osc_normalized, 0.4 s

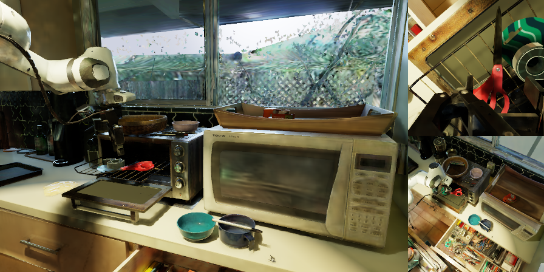R 632 78 221, 9 -5 -99, 51 86 0, 65. Camera 25 -605 436, 86 48 -19, 48 -88 -1

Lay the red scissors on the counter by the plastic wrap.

[0.015, 0.006, -0.153, 0.009, 0.012, 0.009, 0.42]
